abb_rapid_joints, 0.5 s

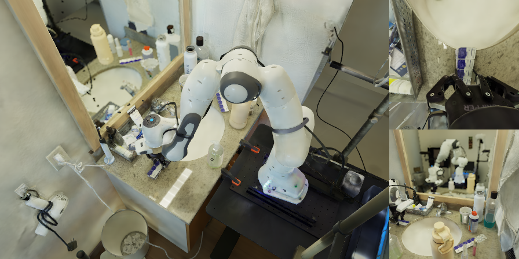R joints 10 32 12 -127 -16 158 -60, 494 222 14, 0 2 -100, -100 -6 -1, 46. Camera -1 673 1193, 32 -50 -81, -84 -54 0
MoveAbsJ [9.7,32.1,12.2,-127.0,-16.0,158.4,-59.8], vmax, fine, tool0;
g_MoveTo 46.3;

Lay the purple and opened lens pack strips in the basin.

MoveAbsJ [9.6,30.1,12.3,-127.7,-15.8,156.7,-59.9], vmax, fine, tool0;
g_MoveTo 6.9;
